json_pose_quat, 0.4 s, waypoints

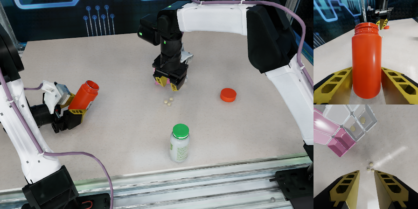R 355 9 54, 8 -1 -100, -64 -76 -5, 30. L 305 285 52, 47 -84 -26, -88 -44 -16, 52. Camera -294 136 620, 71 -9 -70, -14 -99 -1
{"right": {"position": [0.355, 0.009, 0.054], "rotation": [0.011, -0.938, 0.343, -0.041], "gripper": 0.030}, "left": {"position": [0.305, 0.285, 0.052], "rotation": [0.262, 0.647, -0.458, 0.550], "gripper": 0.052}}

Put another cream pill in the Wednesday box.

{"right": {"position": [0.345, 0.003, 0.057], "rotation": [-0.008, -0.939, 0.342, -0.024], "gripper": 0.031}, "left": {"gripper": 0.036}}
